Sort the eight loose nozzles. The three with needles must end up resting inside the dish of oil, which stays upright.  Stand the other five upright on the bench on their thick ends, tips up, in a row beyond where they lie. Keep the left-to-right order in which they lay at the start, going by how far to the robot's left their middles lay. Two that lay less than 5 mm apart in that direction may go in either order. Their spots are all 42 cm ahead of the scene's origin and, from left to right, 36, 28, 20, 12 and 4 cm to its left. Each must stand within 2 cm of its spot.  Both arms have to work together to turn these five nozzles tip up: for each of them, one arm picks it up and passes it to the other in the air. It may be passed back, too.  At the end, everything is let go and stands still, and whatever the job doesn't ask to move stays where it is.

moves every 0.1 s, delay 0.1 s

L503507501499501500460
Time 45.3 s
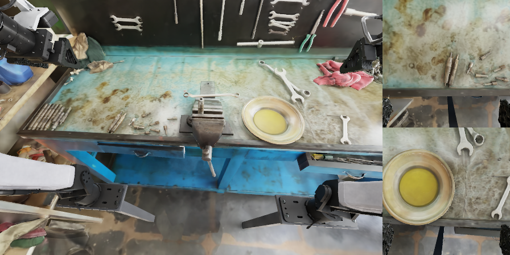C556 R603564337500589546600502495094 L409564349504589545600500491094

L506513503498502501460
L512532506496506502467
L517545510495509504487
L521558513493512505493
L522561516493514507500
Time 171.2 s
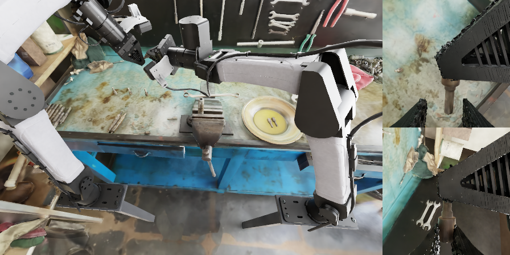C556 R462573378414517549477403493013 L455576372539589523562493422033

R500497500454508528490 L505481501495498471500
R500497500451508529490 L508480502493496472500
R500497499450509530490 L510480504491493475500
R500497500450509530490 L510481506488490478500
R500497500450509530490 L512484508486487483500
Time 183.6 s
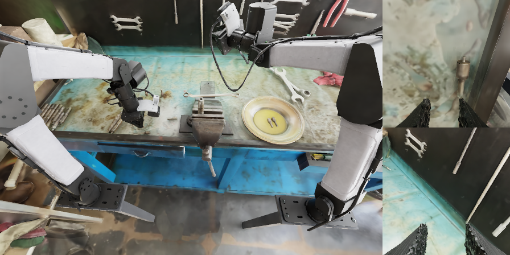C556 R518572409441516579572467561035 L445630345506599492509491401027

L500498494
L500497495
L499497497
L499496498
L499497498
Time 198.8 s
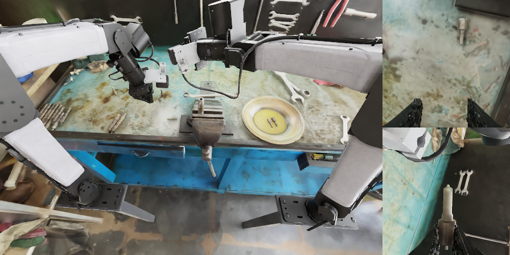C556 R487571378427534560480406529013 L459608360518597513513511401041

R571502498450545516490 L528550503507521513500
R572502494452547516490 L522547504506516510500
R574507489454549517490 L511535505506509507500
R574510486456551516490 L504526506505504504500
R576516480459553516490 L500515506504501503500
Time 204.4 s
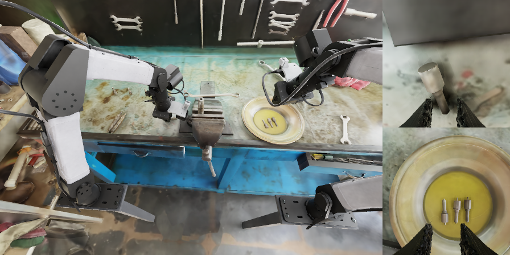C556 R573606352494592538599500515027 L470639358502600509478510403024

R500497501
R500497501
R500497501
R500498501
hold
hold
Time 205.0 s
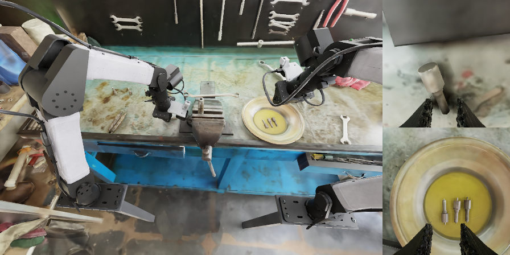C556 R573606352494592539599500515027 L470639358502600509478510403024

hold
R498492504 L500500500500500500476
R497485506 L500500501500500500476
R490466514 L500500501500500500492
R483456517 L500500501500500500495
R468453525502485496500 L500500500500500500495
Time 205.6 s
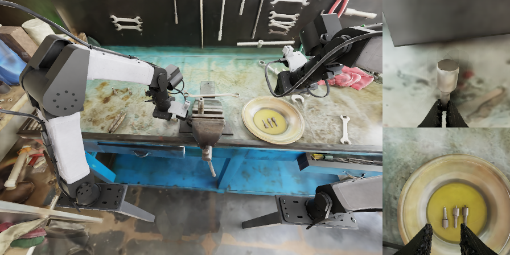C556 R572595356492589544599501516027 L470639358502600509478509403006

R455461526505471492500 L500500500500500500495
R448477524510458486500 L501492502502500499495
R444486525515450483500 L503485504504500497495
R440493526521447481500 L497474505504500497495
R434491533527444482500 L491463506505499496495
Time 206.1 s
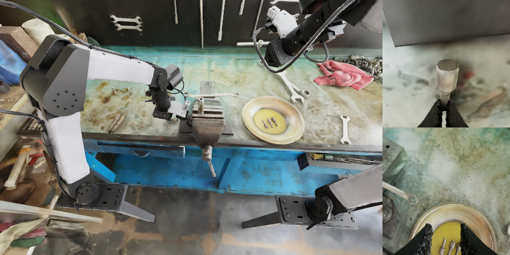C556 R558575366483583554588488546027 L470639359502600509478510403006

R429489537533444482500 L481447509505495494495
R425489538537445483500 L474432509504491492495
R420490536541446483500 L471426509503487491495
R417492533544447484500 L471428506500486490495
R413498528547450484500 L472433502498484490495
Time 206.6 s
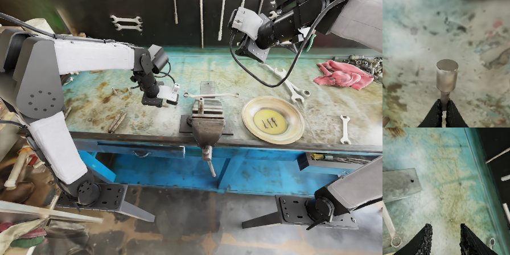C556 R532569375458565563531445577027 L461623366506598517490517402006

R410504524548452484500 L471436499496482489495
R404509519550455484500 L472436497496479487495
R399510515553457485500 L473433497496477486495
R397510508553462488500 L477430498496473484495
R395507502552465490500 L482429498496470482495
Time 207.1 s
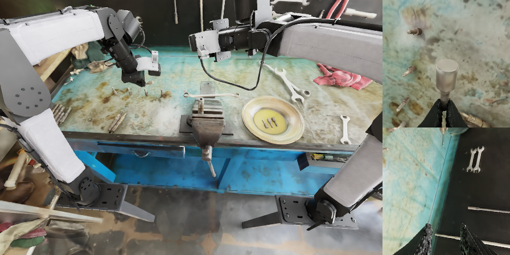C556 R500570381432541561479410538027 L448601375512597520518518403006

R402500496547472494500 L494435496495464479495
R409493493542477498500 L504443495493460477495
R432492492532485501500 L518464489491466480495
R451496494523490502500 L527481486490474483495
R472503498514495502500 L523495484491484488495
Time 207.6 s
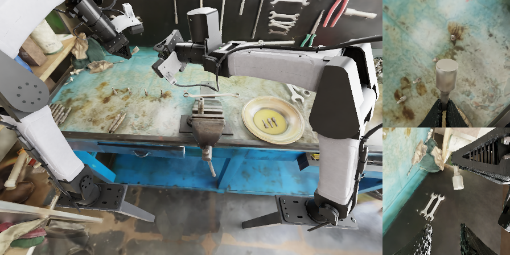C556 R467571378416522550467407484027 L444577380522592531559513420006

R483506502508497502500 L518498486493491492495
R488509503504499502500 L511497490496495494495
R488511503503499502500 L508497491497497495495
R488513503 L508497491497499496495
R488514502 L508497491497499496495
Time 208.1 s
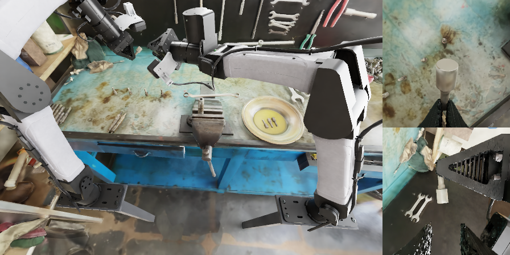C556 R465569378415517550468408476027 L447578378524593529568505427006

R490514501 L507497492498500497495
R493508499 L506496494
R497500499 L503496496
R500497500 L500496498
L499496499
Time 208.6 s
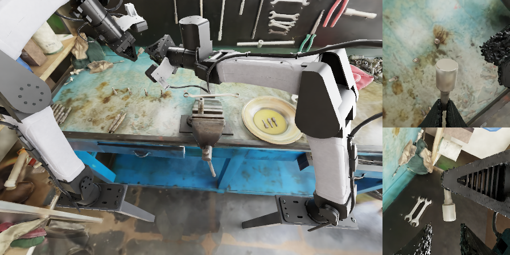C556 R462572378414515549469408474027 L449578377526593526568501427006

L499496499
R501502500 L499496500
R501502500 L499496500
R501502500 L499497500
R501502500 L499497500
R501502500 L499497500
R501502500 L499497500
R501502500 L499497500
R501502500 L499498500
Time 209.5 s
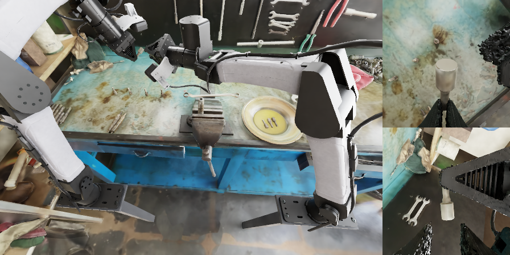C556 R462572378414514549470408473027 L449577376527593526568501427006

R501502500
R501502500
R501502500
R501502500
R501502500
R501502500 L505501497500502500495
L510502494500504500495
R501502500 L516502490500507500495
R501502500 L520503487500509500495
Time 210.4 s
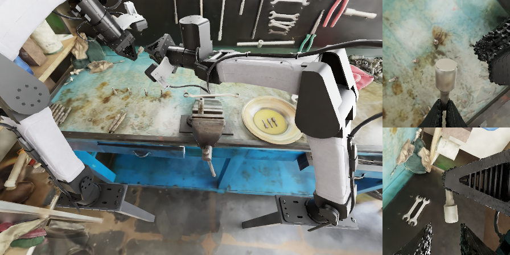C556 R462572378414514549470408473027 L451576375527592527567501426006

L517505489499507500495
R501502500 L513506492499505500495
L508506496499503500495
L505506498
L503505500
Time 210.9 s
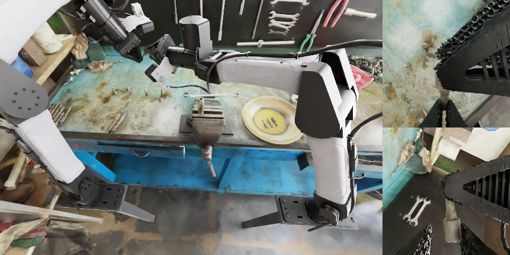C556 R462572378414515549469408474027 L455576372529593525562502422006

L503505500
L503505500
L503504500
L503502501
L503500502
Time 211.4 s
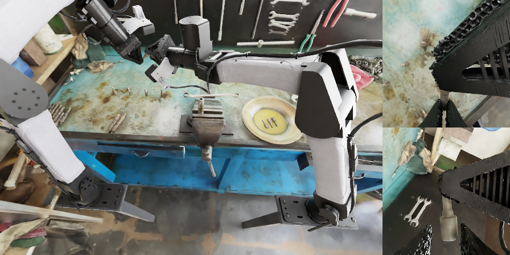C556 R462572378414515549469408474027 L455577371528593524562501421006

L502499502
hold
hold
hold
hold
R500499499500500500472
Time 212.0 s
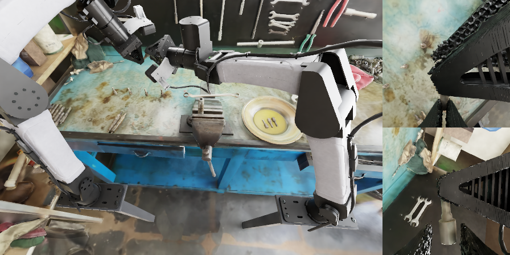C556 R462572378414515549469408474027 L456577372529593524561501421006

R500499499500500500472
R500499500500500500486
R500500500500500500486
R500499500500500500486
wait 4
L500500500500500500529
L500500500500500500529
L500500500500500500520
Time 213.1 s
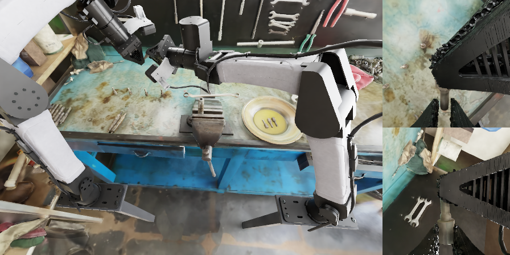C556 R462573378414516549469408475014 L456577372529593524561501421023

R500497500
R500496500
R500496500
R500496500497500503490 L498499500500500497500
R500496500493501505490 L495498500500499495500
R500496500482503511490 L494495499499500488500
